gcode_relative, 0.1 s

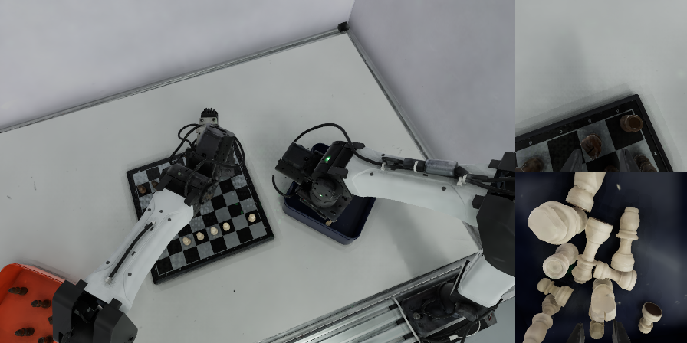R 288 -226 40, 6 -11 -99, -88 -48 0, 22. L 492 -40 59, 63 -22 -74, -34 -94 -1, 28. Camera 127 -12 771, 36 -14 -92, -36 -93 0

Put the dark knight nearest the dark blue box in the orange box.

T1 G91 G1 X0.0 Y-0.1 Z-1.9 A0.0 B0.0 C0.0 S21.8
T2 G91 G1 X0.9 Y-0.5 Z-1.2 A0.0 B0.0 C0.0 S29.3
